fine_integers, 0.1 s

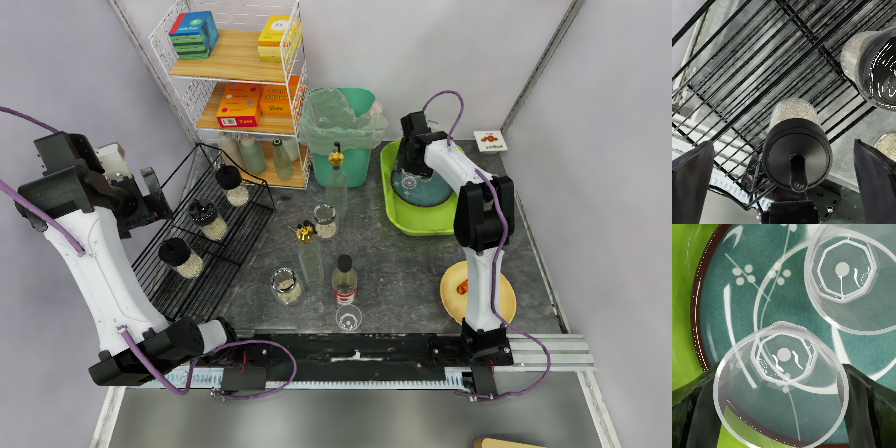R 531 -211 79, 55 -19 -82, -32 -95 0, 64. L 209 418 319, 49 24 -84, 44 -90 0, 82. Camera -114 17 859, 50 2 -86, 0 -100 -2
53054,-21055,7927,28651,-4636,9073,6386,20936,41820,31857,-28212,-6561,-8370,8241

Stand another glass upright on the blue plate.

53829,-21421,7420,28208,-5203,9604,2241,20926,41804,31870,-28215,-6535,-8372,8360
